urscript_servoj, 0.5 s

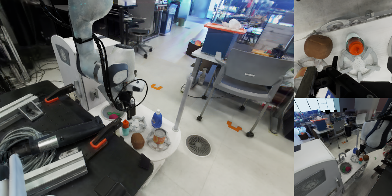R joints 5 60 -1 -112 -1 173 19, 532 44 151, 0 0 -100, 21 98 0, 86. Camera 176 -353 668, 64 48 -61, 65 -75 9
servoj([0.0946, 1.0523, -0.0149, -1.9594, -0.0215, 3.0165, 0.3288])
rq_move(4)

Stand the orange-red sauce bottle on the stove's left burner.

servoj([0.0884, 1.1746, -0.0141, -1.8596, -0.0243, 3.0359, 0.3264])
rq_move(83)
